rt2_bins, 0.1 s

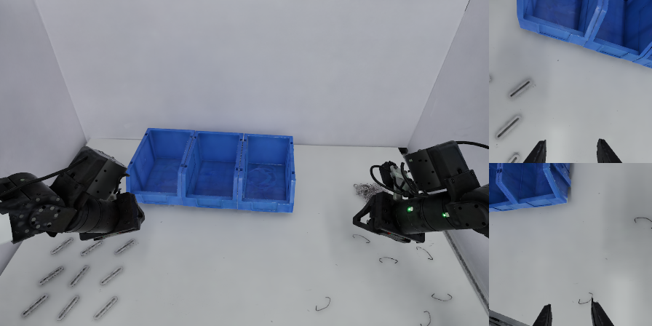R 282 -234 209, 48 41 -78, 5 -90 -44, 34. L 290 232 190, 60 -14 -79, 11 -96 26, 43. Camera -133 0 706, 76 1 -65, 2 -100 2

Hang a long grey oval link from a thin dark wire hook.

0 121 111 118 120 144 114 214 117 137 113 141 145 110 140
